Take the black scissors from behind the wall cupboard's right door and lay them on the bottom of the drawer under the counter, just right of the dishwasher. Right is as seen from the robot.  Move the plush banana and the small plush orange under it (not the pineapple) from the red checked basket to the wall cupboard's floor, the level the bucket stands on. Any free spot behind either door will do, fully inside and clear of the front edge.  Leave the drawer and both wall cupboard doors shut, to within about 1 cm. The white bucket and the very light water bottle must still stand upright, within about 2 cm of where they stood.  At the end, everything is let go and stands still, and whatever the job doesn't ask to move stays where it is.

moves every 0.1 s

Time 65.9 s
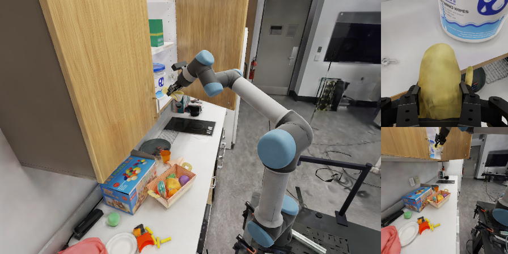C530 R468591503440568542557500582037

R402499526501485504490
R400507522502485504490
R403516516502486503490
R411522509502487503490
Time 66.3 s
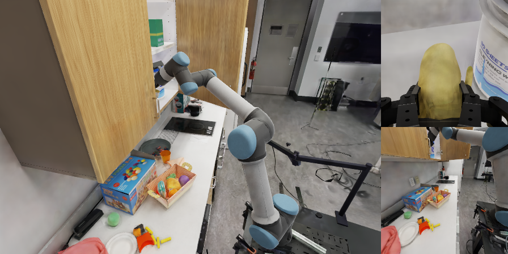C530 R434593511430564532542500591037

R424524503501488503490
R442523499501491503490
R463517498500494501490
R482509498
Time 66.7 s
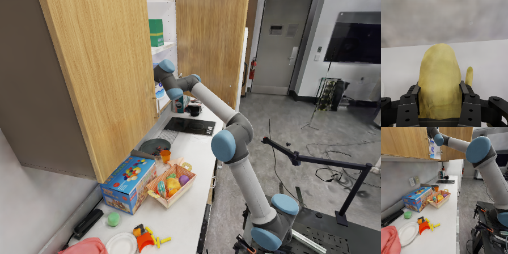C530 R416600512426562525532500595037

R494503499
R498502499
R498502499
R498501499
R499501499
hold
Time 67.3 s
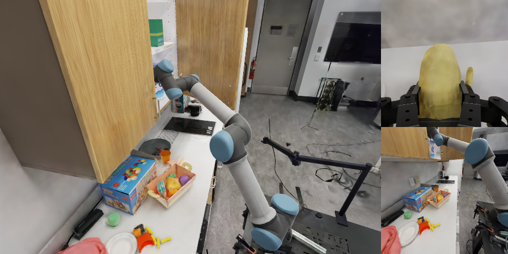C530 R415600512426562525532500595037

R498507500
R495515500
R494520501
R496512500
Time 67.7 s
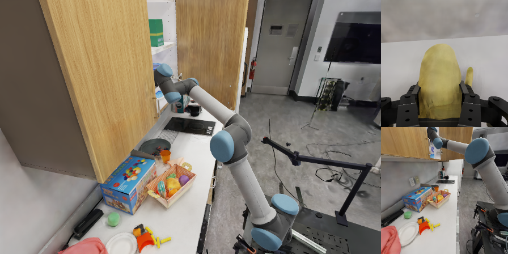C530 R413606512426562524532500595037

hold
hold
hold
hold
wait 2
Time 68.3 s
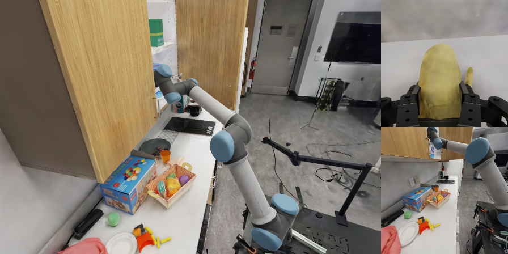C530 R413606512425562525532500595037

R501500500500500500533
R501500500500500500533
R501499500501500500533
R500499500501500501526
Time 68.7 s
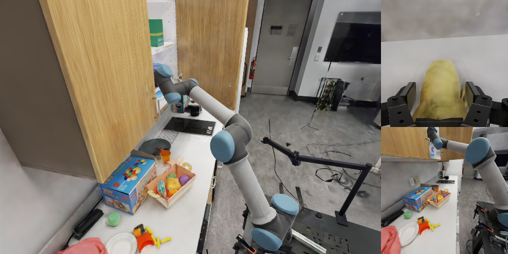C530 R413606512426562525532500595062

R500499500500500501514
hold
hold
hold
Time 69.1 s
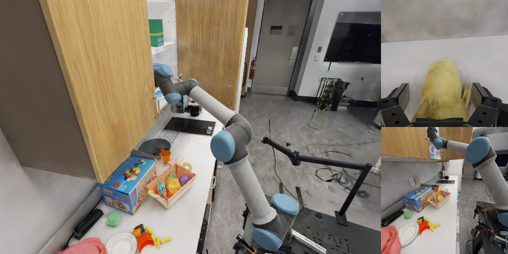C530 R413606512425561525532501595070

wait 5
R507493498
R514485496
R524473493
R529466491
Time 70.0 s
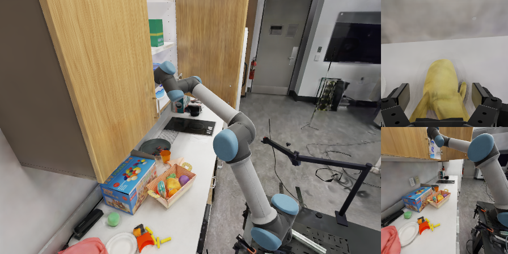C530 R418600511425562525532501595070

R521475493
R510487496
hold
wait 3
R509501501500501498500
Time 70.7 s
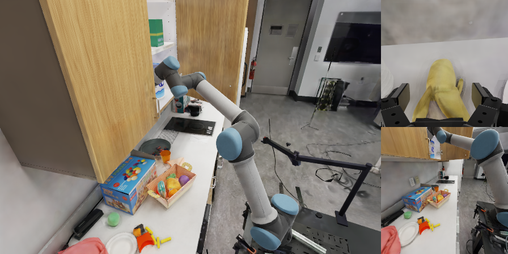C530 R422596509425562525532501595070

R532507503499502492500
R566516503497504484500
R599525498495505476500
R623533487493505472500
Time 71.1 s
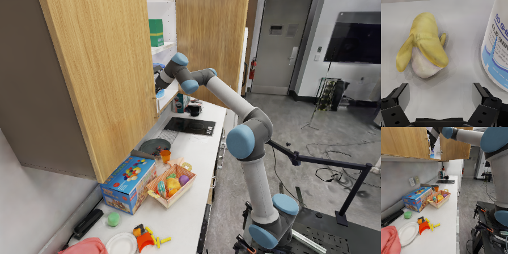C530 R447602509441577524536498593070

R636539473491503470500
R637542460489502471500
R625539453489500474500
R601533455490500480500
